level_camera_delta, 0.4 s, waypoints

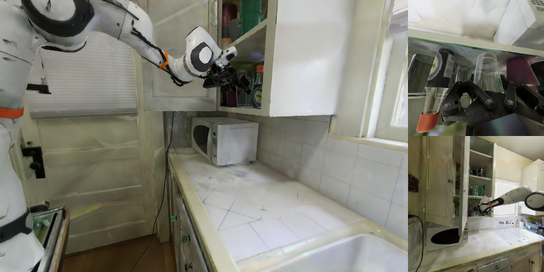R 189 -45 818, 68 63 37, -46 -1 89, 75. Camera 390, 0 20 98, 100 0 0

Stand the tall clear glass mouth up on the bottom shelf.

R504500497499500499460
